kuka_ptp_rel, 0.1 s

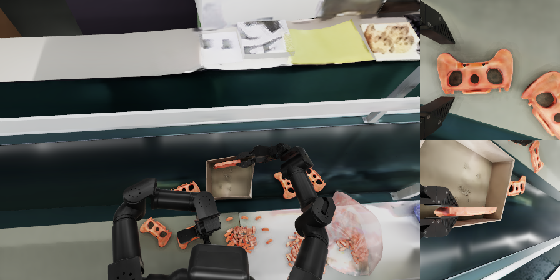R joints -64 -30 68 -43 -22 -16 74, 581 -105 75, -2 70 -71, 97 20 17, 18. L joints -73 23 -97 -108 -35 -68 -79, 235 48 8, 0 1 -100, 92 38 0, 98. Camera 61 22 1287, 46 2 -89, 7 -100 1

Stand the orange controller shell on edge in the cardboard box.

R: GRIP(31.3)
L: GRIP(57.6)
